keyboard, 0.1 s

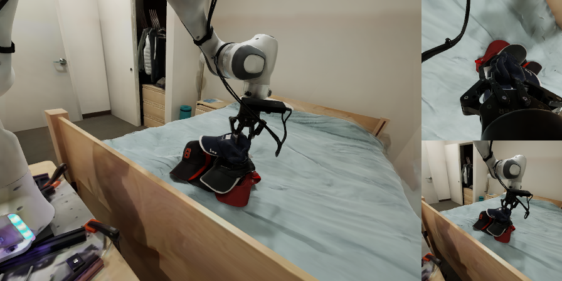R 161 259 588, 1 100 0, -99 1 -11, 43. Camera 482, 6 42 91, 99 -14 0

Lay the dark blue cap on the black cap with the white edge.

> d1 f3 s1 x39
